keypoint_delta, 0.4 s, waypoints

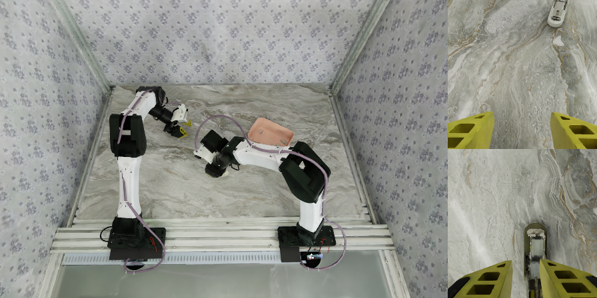R -44 888 426, -33 93 16, 47 1 88, 22. L -160 885 614, 73 66 -14, -20 0 -98, 45. Camera 948, 0 86 50, 100 0 0

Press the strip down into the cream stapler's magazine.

R492525503502501497507500504 L500500500499499496501499505
